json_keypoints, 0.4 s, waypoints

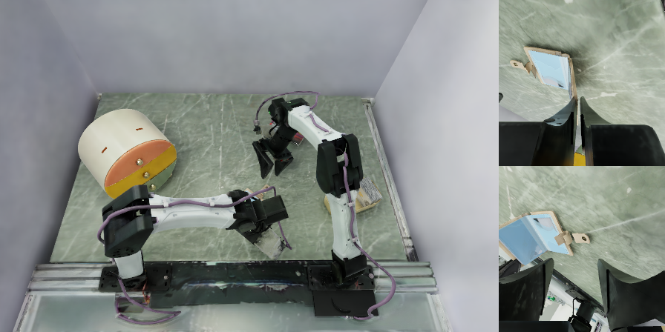R 331 -100 70, -25 39 -89, 44 -77 -46, 59. L 154 -17 77, 22 -17 -96, -73 62 -28, 4. Camera -180 10 948, 52 -4 -85, -1 -100 4
{"right": {"points": [360.0, -147.6, 175.9, 313.1, -70.3, 87.8, 348.0, -130.7, 51.4]}, "left": {"points": [126.8, 3.5, 192.2, 145.1, -9.3, 73.7, 162.3, -23.8, 80.3]}}

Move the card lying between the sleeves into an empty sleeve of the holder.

{"right": {"points": [359.9, -147.6, 175.9, 313.2, -70.4, 87.7, 347.8, -130.5, 51.5]}, "left": {"points": [157.0, -18.8, 194.2, 157.1, -15.8, 73.8, 172.7, -28.9, 75.2]}}
